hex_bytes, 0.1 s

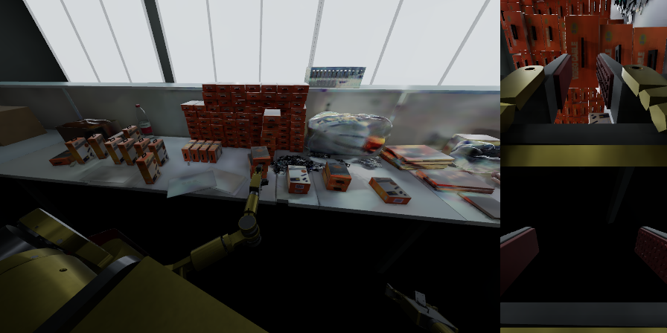R 629 809 268, 33 67 66, 90 0 -45, 83. L 49 470 695, 17 0 98, 0 100 0, 24. Base. Head 25 33. Camera 587, 0 55 84, 100 1 0

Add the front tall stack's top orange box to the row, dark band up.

8008008008008008000008277F984B8087C380CCE2800800800800800
